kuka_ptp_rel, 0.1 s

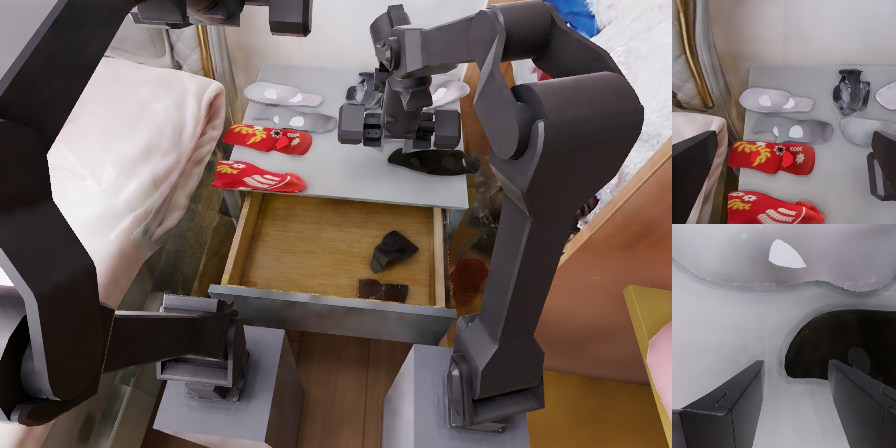R joints 18 110 73 -37 5 16, 394 -47 364, 29 0 -96, 3 -100 1, 34. L joints 0 70 74 -45 0 0, 349 161 611, 75 -1 -66, -1 -100 0, 86. Camera -108 0 879, 55 6 -84, 11 -99 0

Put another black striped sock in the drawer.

R: PTP_REL {A1 -0.07, A2 0.41, A3 -0.22, A4 0.64, A5 0.00, A6 -0.31}
L: GRIP(86.0)
